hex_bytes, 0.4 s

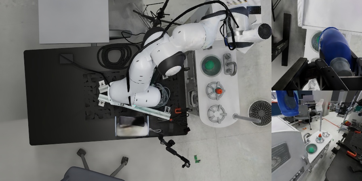R 610 1525 275, 0 100 7, 98 -2 22, 40. Camera 2029, 5 100 0, 100 -5 0

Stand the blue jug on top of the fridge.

BED9768BF8037FB7F5FFE
